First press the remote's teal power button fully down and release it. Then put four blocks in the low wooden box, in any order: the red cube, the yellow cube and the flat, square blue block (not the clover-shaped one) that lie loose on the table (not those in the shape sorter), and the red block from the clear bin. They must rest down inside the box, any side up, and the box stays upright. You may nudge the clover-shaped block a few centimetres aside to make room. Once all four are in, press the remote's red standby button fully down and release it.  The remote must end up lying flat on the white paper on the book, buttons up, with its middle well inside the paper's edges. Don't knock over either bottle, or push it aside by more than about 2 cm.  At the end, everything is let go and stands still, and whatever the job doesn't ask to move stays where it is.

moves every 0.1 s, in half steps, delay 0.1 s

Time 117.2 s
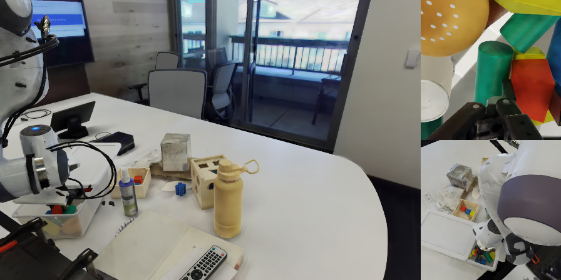C526 R367651424481596521402484486032e384492390

R511456472
R509440473
R507424483
R504416487
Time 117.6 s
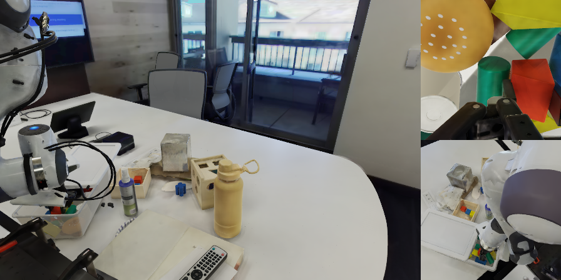C526 R369649420482597519402484487032e385489388

R506412489
R510410492e539412440
R518400489e552400424
R523388488
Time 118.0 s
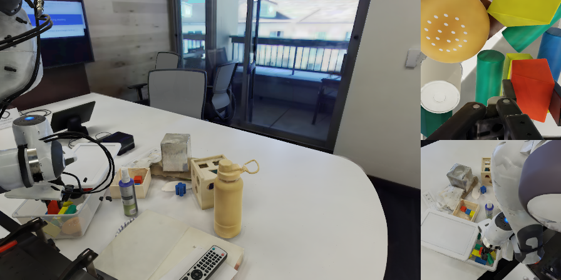C526 R370640417481596520402484487032e387481383

R542370495
R560356503
R570362515500502498490
R580372521498504498490e652420326
